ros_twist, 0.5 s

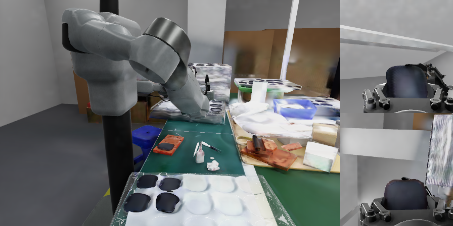R 311 184 348, -16 95 26, 9 28 -96, 76. L 313 187 348, 61 -67 42, -63 -73 -26, 74. Camera 388 -819 473, -17 94 -31, 98 18 0

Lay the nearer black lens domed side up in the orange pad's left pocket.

right_twist: {linear: {x: -0.003, y: 0.001, z: 0.002}, angular: {x: 0.00, y: 0.00, z: 0.02}}
right_gripper: {position: 0.066}
left_twist: {linear: {x: 0.000, y: 0.000, z: -0.004}, angular: {x: 0.00, y: 0.00, z: 0.00}}
left_gripper: {position: 0.089}
